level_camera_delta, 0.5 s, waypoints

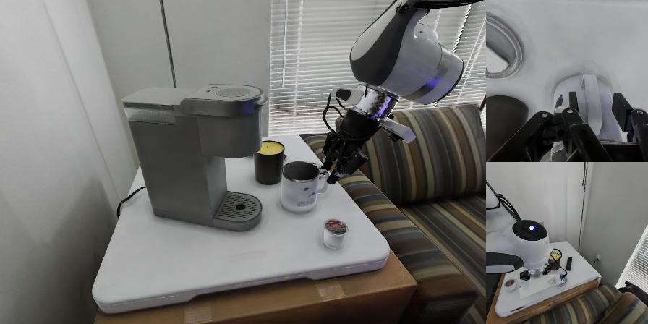R 199 357 528, -40 91 -9, 18 -2 -98, 41. Camera 434, -2 51 86, 100 4 0

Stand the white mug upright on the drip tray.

R499503502502499498460
